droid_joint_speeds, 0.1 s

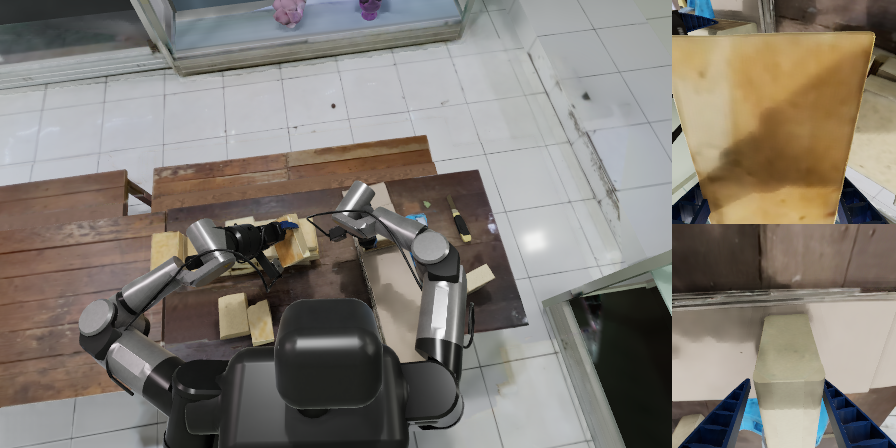R joints -87 -35 88 -65 100 -79 42, 463 -164 131, 4 -24 -97, 98 19 0, 58. L joints -46 66 -37 -119 -109 -56 16, 436 99 264, 40 -52 -76, -14 78 -61, 78. Camera 26 -42 1296, 38 -1 -92, -3 -100 0

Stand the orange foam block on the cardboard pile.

[-0.17, -0.14, -0.25, -0.07, -0.39, -0.22, 0.17, 0.43, 0.00, 0.00, 0.00, 0.00, 0.00, 0.00, 0.00, 0.63]
